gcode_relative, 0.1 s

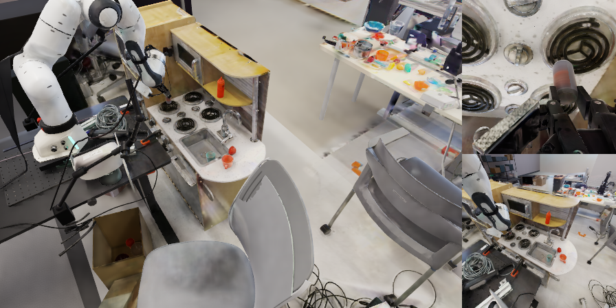R 535 210 123, 42 9 -90, -21 98 1, 27. Camera 96 -1190 1118, 36 59 -72, 85 -53 0

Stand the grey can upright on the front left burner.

G91 G1 X-0.2 Y3.2 Z-8.7 A-0.1 B0.1 C0.6 S0.0
